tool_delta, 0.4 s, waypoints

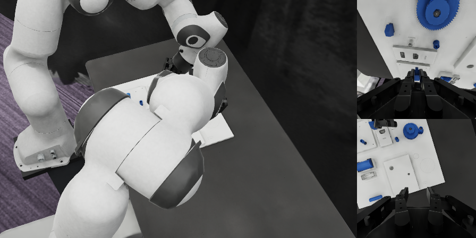R 78 979 742, -1 98 21, 100 -1 8, 40. L -58 1057 942, -59 80 -13, 38 14 -92, 11. Camera 1140, 0 80 59, 100 0 0

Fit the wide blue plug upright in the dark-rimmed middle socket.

R500500500500500500499 L520495519504503501489
